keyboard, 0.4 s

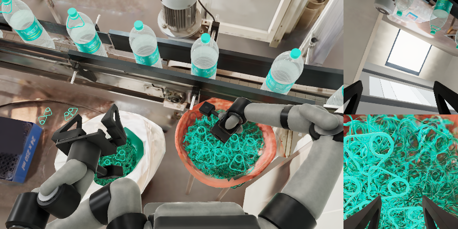R 163 1068 375, -11 99 8, 63 1 78, 51. L -170 602 251, 4 34 94, -92 37 -9, 89. Camera 1138, -1 92 38, 100 2 0

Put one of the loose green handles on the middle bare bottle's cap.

R> f14 s2 e3 z2
